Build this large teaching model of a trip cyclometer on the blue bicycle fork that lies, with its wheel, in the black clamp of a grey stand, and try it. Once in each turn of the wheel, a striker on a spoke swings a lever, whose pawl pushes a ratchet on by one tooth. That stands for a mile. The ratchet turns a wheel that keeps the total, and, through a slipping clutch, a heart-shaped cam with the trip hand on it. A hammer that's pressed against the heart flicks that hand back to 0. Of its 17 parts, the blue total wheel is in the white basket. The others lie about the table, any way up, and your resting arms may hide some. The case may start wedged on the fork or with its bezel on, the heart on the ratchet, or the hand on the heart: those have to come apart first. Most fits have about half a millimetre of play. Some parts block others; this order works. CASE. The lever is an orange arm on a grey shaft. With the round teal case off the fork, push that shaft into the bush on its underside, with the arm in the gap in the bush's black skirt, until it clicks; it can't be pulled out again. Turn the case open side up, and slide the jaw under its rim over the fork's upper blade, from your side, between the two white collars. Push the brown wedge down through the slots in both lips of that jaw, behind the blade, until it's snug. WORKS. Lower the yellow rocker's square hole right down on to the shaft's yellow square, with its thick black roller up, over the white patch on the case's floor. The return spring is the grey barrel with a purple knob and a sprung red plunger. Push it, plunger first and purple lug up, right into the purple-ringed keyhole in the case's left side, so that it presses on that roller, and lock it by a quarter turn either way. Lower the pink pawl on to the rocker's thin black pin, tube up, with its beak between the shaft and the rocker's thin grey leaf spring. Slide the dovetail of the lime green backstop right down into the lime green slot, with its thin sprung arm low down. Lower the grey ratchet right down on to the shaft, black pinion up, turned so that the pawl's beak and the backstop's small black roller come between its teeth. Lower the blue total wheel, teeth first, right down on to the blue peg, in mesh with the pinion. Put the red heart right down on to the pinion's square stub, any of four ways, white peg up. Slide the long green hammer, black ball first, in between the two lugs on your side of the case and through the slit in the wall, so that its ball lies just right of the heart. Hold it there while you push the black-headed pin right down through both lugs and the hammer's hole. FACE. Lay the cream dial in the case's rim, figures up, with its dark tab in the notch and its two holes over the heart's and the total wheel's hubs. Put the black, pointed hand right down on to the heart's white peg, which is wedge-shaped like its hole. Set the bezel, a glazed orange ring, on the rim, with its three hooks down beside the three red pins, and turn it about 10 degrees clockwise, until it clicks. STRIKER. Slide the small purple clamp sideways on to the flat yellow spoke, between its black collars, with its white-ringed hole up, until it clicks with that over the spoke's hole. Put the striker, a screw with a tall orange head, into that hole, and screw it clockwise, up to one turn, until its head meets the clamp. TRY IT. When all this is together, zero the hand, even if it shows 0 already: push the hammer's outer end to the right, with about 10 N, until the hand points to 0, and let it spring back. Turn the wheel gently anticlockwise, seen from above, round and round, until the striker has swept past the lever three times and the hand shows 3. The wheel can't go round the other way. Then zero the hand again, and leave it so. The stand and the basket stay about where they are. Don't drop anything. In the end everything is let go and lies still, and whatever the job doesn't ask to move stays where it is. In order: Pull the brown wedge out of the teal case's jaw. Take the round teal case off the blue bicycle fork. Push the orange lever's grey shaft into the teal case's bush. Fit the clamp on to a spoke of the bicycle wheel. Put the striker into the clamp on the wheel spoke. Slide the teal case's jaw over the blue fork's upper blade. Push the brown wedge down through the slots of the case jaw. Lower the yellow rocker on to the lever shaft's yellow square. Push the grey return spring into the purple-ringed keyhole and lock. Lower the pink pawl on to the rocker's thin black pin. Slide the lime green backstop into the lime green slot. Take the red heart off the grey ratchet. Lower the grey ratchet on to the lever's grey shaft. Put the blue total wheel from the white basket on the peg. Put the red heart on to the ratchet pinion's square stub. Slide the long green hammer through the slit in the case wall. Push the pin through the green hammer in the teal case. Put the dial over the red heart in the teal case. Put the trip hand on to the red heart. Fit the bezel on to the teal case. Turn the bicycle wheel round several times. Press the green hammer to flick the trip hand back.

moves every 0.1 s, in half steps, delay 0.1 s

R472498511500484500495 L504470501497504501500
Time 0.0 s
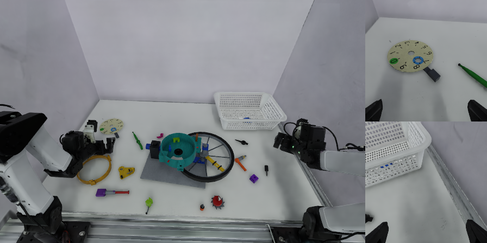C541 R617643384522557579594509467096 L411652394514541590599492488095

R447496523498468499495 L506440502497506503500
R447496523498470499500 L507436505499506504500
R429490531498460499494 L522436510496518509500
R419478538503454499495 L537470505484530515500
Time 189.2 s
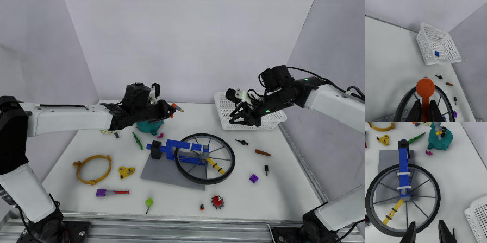C541 R549606373436571530531487594028 L493610396567541562570438465006

R556516465492518510500 L484528543499506532495
R554524458492518510500 L482532542498506533495
R566538450488522510500 L478528552499508536495
R552528460490520509500 L482526542499506530495
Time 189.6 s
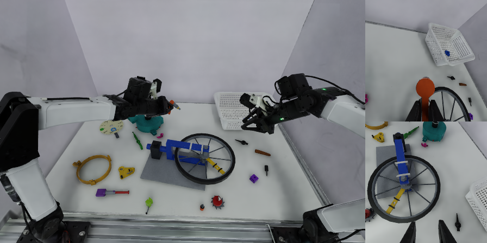C541 R559609369438570535541491591028 L490611403562548562577448463006

R547530460492520510500 L477528538497508531495
R545540455491520512500 L475532538496510533495
R555554446489524513500 L470530544495510535495
R542540456491520512500 L473528537495508530495
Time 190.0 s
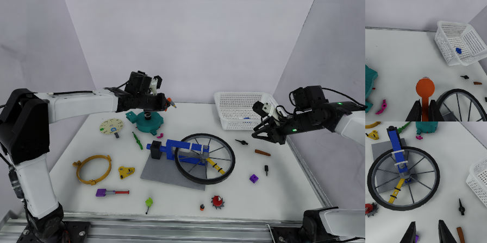C541 R568614362440569540551495586028 L486613410557555561582460460006

R519522473495510509500 L462534539493510536495
R500510489495502507500 L454538543492514540495
R494512493494500504500 L459534540491514535495
R496514494494502504500 L444542541490516539495
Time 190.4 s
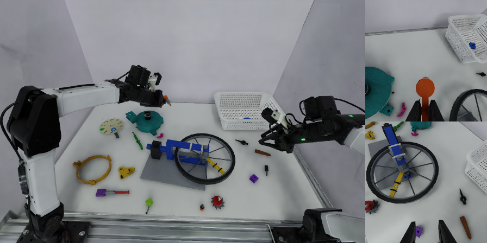C541 R572616359440567543557497582028 L480615418551562560586472457006

R496514494494502504500 L438548534486518542495
R498514495494502504500 L447544527486518537495
R498512495495500502500 L440544524484520537495
R497506497 L431548519481522538495
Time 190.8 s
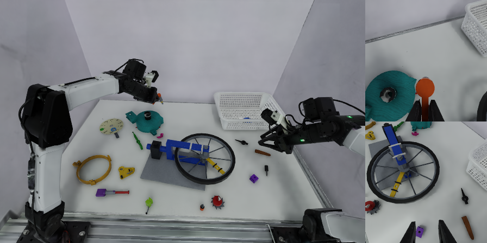C541 R572617358440568543557499582028 L471618426543571556587486452006

L437544513483522534495
L435546508482522532495
L441548497481522529495
L453544495480522525495
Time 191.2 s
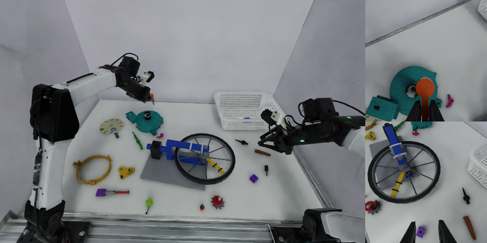C541 R572618358439568542557500582028 L460621431536579550584497446006

L460540493481518521495
L467536490483516517495
L477530487485512511495
L490530486486508508495
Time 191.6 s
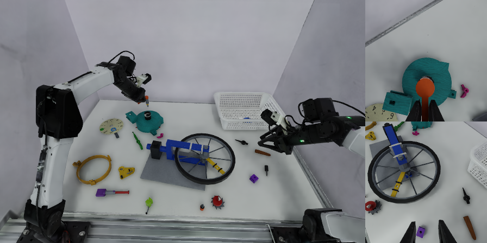C541 R572618358439568542557500582028 L454625433532584545580502440006

L499530487488506504495
L504534489489504502495
L504538489489502500495
L504544491489502500495
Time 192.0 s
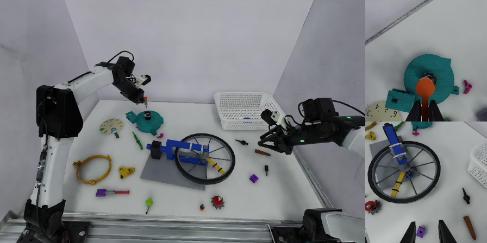C541 R572618358439568542557500582028 L453626432531585543578503437006

L504546491489500500495
L505534493491500501495
L506524496494500500495
L506522496
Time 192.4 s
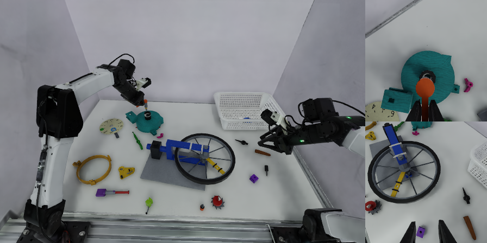C541 R572618358439568542557500582028 L452629431531586541578502437006

L506522496
L504522495494500500495
L504522495494500500495
L504520495494500500495
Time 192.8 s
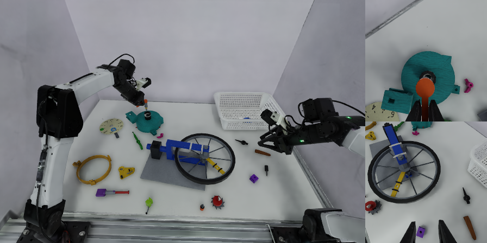C541 R572618358439568542557500582028 L452629432531586541578502437006

L504516495
L503508497
L503500497
L501496498
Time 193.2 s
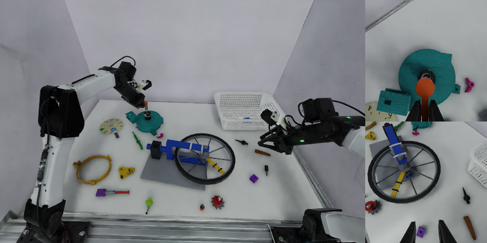C541 R572618358439568542557500582028 L453632431531587539577501437006

L501496498
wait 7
L501498498499500502495
L502498501498500506495
L502498501499498508495
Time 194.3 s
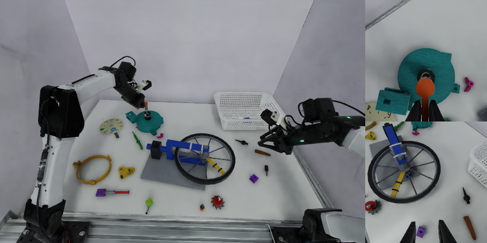C541 R572618358439568542557500582028 L453632431531587538578500437006

L501498503498498510495
L500506500498498510495
L503510499499498508495
L501514498500500506495
